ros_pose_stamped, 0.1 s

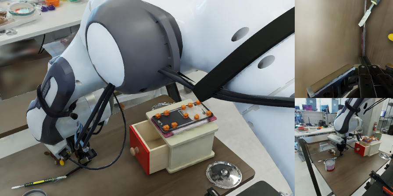R 666 89 13, 0 1 -100, 98 21 0, 3. Camera 23 259 732, 68 -41 -60, -51 -86 0
pose: {position: {x: 0.6660, y: 0.0890, z: 0.0129}, orientation: {x: -0.629, y: -0.777, z: -0.003, w: 0.002}}
gripper: {position: 0.0027}

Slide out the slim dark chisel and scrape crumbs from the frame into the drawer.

pose: {position: {x: 0.6660, y: 0.0814, z: 0.0160}, orientation: {x: -0.629, y: -0.777, z: -0.001, w: 0.005}}
gripper: {position: 0.0000}
